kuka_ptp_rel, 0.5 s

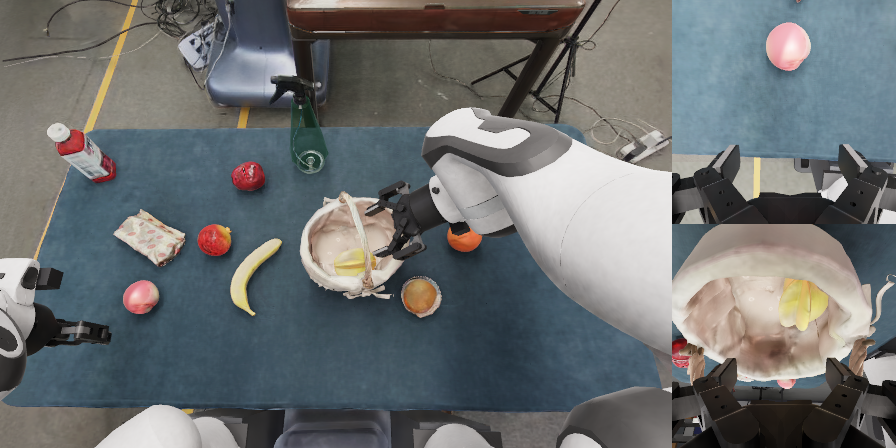R joints 10 2 -7 -143 57 120 -4, 416 -84 165, -12 72 -68, -98 -18 -1, 78. L joints 45 -50 -5 -174 -5 124 -4, 198 423 203, -1 0 -100, 6 -100 0, 85. Camera 138 -35 852, 39 4 -92, 2 -100 -3

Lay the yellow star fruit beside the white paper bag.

R: PTP_REL {A1 2.05, A2 0.56, A3 1.68, A4 -1.01, A5 0.39, A6 5.82, A7 2.70}
